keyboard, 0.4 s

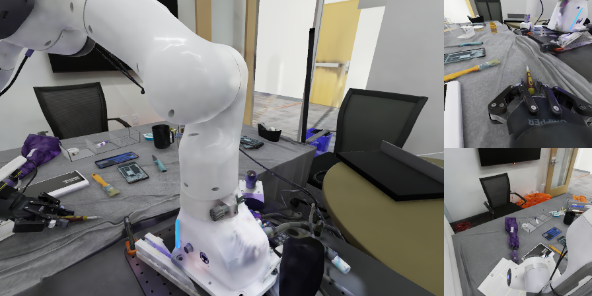R -424 419 502, 86 48 20, 23 0 -97, 36. Camera 433, 0 38 92, 100 0 0

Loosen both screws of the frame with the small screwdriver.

> s1 x1
